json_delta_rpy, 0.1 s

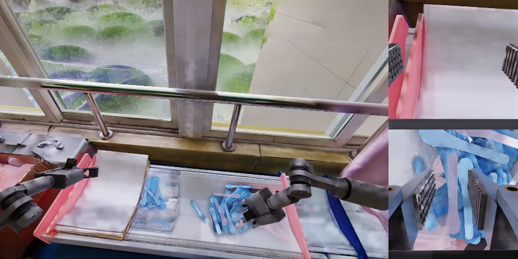R 355 -197 75, 18 21 -96, 83 50 26, 29. L 481 439 161, 72 0 -69, 0 -100 -1, 81. Base. Camera 58 4 808, 72 1 -69, 4 -100 3

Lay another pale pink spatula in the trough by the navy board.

{"right": {"position": {"x": 0.8, "y": 1.2, "z": -1.5}, "grip": 0.37}}
